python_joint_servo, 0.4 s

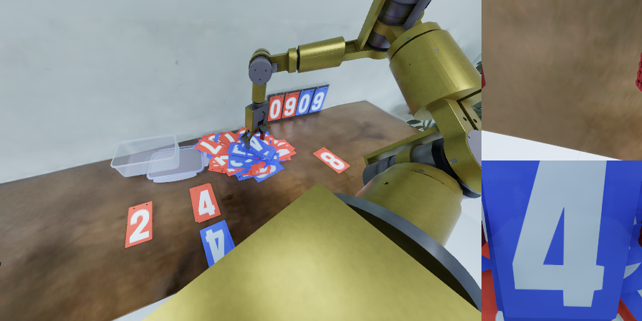R joints 24 58 -27 -87 -69 -79 43, 468 -414 37, 1 -1 -100, -9 100 -1, 83. L joints -143 -81 108 -106 -41 150 -42, 439 437 105, 0 0 -100, -1 -100 0, 83. Torso joints 322. Base. Head -35 48. Camera 51 -34 557, 54 -38 -75, -59 -81 0
right.servo_j([0.419, 1.014, -0.463, -1.513, -1.210, -1.379, 0.753])
right.gripper.move(0.083)
left.servo_j([-2.489, -1.421, 1.886, -1.852, -0.723, 2.617, -0.727])
left.gripper.move(0.083)
torso.move(0.322)
base.move(0.000, 0.000, 0.000)
head.move(-0.611, 0.835)

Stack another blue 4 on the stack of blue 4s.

right.servo_j([0.417, 1.014, -0.465, -1.515, -1.213, -1.375, 0.753])
right.gripper.move(0.079)
